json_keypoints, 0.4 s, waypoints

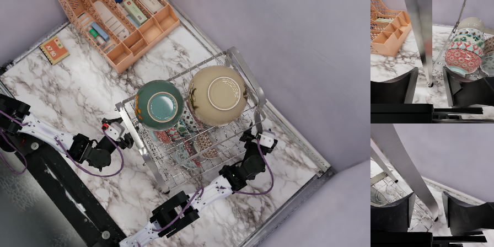R 650 -303 146, 87 47 -11, 48 -88 0, 60. L 318 10 154, 97 20 -10, 20 -98 1, 59. Camera 222 -401 1592, 16 19 -97, 75 -66 0
{"right": {"points": [545.5, -360.1, 159.5, 631.5, -268.3, 145.9, 669.4, -338.6, 146.2]}, "left": {"points": [201.4, -14.6, 165.5, 326.4, -28.9, 154.3, 310.2, 48.3, 153.1]}}

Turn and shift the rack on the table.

{"right": {"points": [545.9, -360.1, 159.0, 635.1, -271.8, 144.8, 670.0, -342.7, 143.5]}, "left": {"points": [214.6, -5.1, 156.8, 339.0, -20.3, 142.4, 324.0, 56.3, 144.0]}}
